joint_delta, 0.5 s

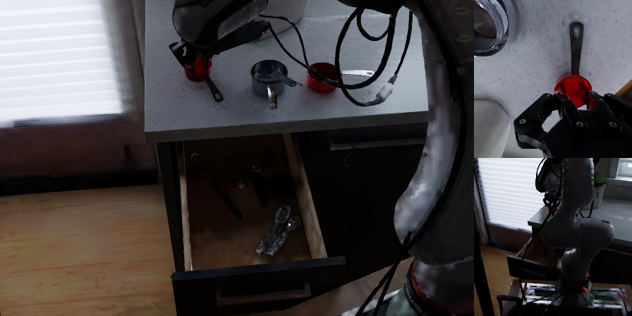R joints 3 30 9 -106 -11 149 11, 686 145 41, 21 3 -98, -13 99 0, 31. Camera -284 467 829, 63 -27 -73, -40 -92 0

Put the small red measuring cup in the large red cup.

R452391493463557363501514
